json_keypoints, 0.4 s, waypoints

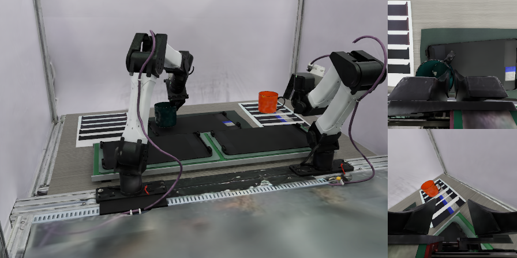R 300 -394 152, 79 -61 0, -59 -76 -27, 88. L 459 92 98, 69 4 -72, 4 -100 -2, 7. Camera -914 343 565, 90 -22 -38, -24 -97 0
{"right": {"points": [205.8, -320.7, 152.0, 332.4, -353.4, 166.9, 268.5, -435.5, 137.4]}, "left": {"points": [376.0, 86.6, 184.7, 459.5, 78.0, 97.9, 458.5, 105.3, 98.5]}}

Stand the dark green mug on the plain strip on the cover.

{"right": {"points": [205.8, -320.7, 152.1, 332.4, -353.5, 167.1, 268.4, -435.6, 137.5]}, "left": {"points": [378.9, 85.6, 181.3, 469.6, 84.7, 102.0, 467.8, 104.7, 102.3]}}
